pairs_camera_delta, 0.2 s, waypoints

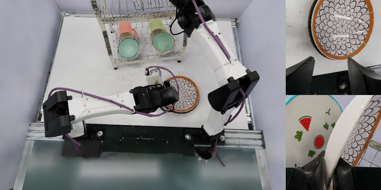R 10 -408 535, -66 -73 16, 75 -63 21, 10. L 104 12 719, 35 -30 89, 88 -23 -42, 60. Camera 827, 0 -30 -95

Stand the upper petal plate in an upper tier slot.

R: position x=+10 y=+15 z=+18 rotation rx=-3.2 ry=+2.5 rz=-0.3 grip=-10 | L: grip=+1
